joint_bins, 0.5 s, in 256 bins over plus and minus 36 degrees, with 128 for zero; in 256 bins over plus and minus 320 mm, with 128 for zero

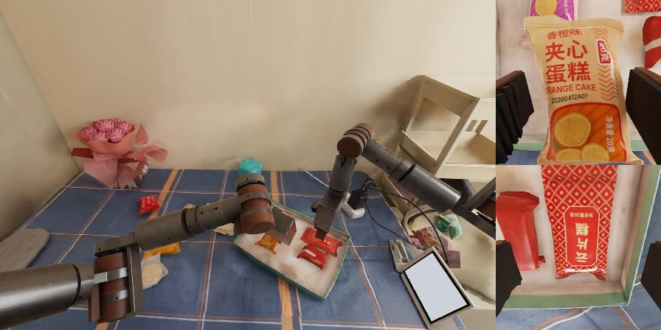R joints -26 65 40 -78 60 108 -5, 623 -233 77, 1 0 -100, 83 -56 1, 71. L joints -136 -108 153 -79 -17 96 -48, 585 -68 90, 33 -23 -91, -56 -83 0, 56. Torso joints 426. Base. Camera 144 0 639, 82 1 -58, 1 -100 1

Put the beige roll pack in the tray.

128 128 128 128 128 128 128 255 131 130 131 129 130 124 128 192 128 128 128 128
